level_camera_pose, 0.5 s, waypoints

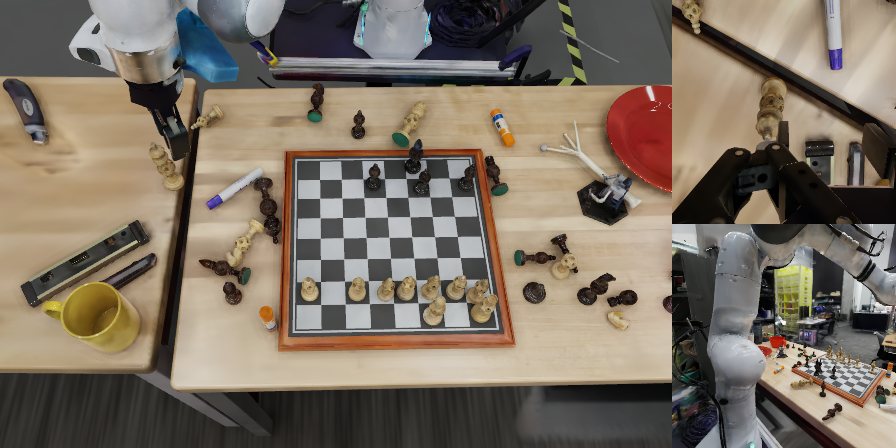R -249 674 481, -7 100 -4, 50 0 -87, 54. Camera 844, 1 89 45, 100 -1 0
R438669370493600496550500413054

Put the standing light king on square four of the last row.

R426671377500600500552500414054
